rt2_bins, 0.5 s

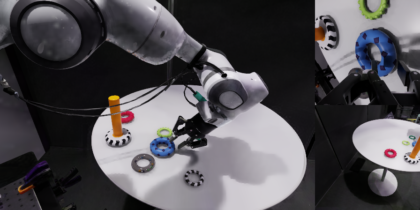R 585 -146 47, -36 55 -75, 39 -64 -66, 38. Camera 178 -483 491, 60 64 -48, 73 -69 -1

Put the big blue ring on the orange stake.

0 126 132 120 128 128 128 145
